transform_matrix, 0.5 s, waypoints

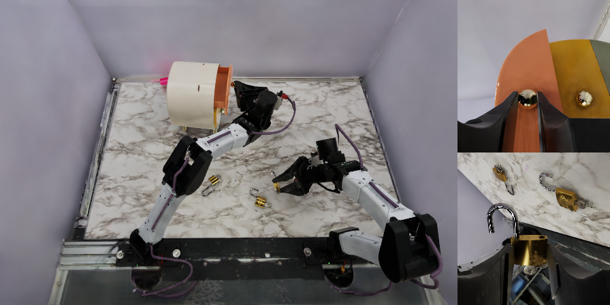R 202 -129 111, 22 68 -70, -59 -48 -65, 37. L 536 2 212, 98 18 -11, -12 3 -99, 21. Camera -154 49 962, 49 -1 -87, -1 -100 0
right matrix: 0.775 -0.592 0.221 0.202 -0.559 -0.479 0.677 -0.129 -0.295 -0.648 -0.702 0.111; gripper: 0.037
left matrix: 0.172 -0.121 0.978 0.536 -0.984 0.034 0.177 0.002 -0.054 -0.992 -0.113 0.212; gripper: 0.021

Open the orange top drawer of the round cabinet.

right matrix: 0.776 -0.590 0.222 0.203 -0.558 -0.478 0.678 -0.129 -0.294 -0.650 -0.701 0.111; gripper: 0.000
left matrix: 0.153 -0.108 0.982 0.512 -0.987 0.033 0.157 -0.070 -0.049 -0.994 -0.102 0.216; gripper: 0.000
